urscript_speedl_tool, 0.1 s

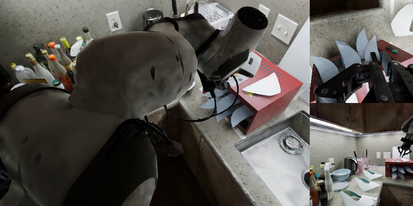R 162 577 532, -8 94 33, -26 -34 90, 15. Camera 862, -8 79 61, 99 10 0

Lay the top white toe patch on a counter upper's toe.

speedl(in_tool([-0.146, -0.015, 0.007, 0.30, -0.03, 0.22]), a=5)
rq_move(136)
